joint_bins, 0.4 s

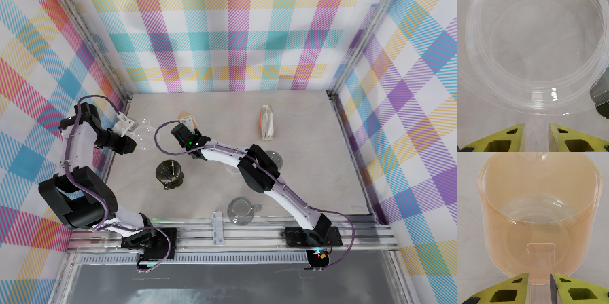R joints 55 152 125 -13 30 22, 453 191 60, 79 26 -55, 31 -95 0, 13. L joints 24 88 76 -63 20 51, 319 385 172, 34 -22 -91, -49 -87 3, 14. Camera -108 0 854, 50 1 -87, -1 -100 -1

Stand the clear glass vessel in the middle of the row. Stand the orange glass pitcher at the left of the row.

128 128 129 127 129 129 149 128 128 128 128 129 128 0
